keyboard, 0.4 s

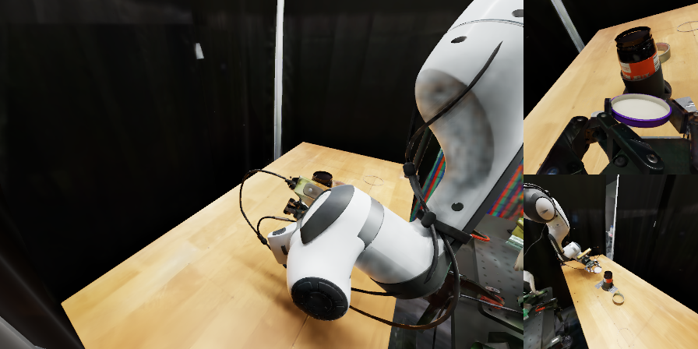R 135 373 470, 19 31 93, 89 34 -29, 66. Camera 470, 0 49 87, 100 0 0

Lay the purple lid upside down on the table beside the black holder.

> a1 f49 s3 k3 q2 l8 x40
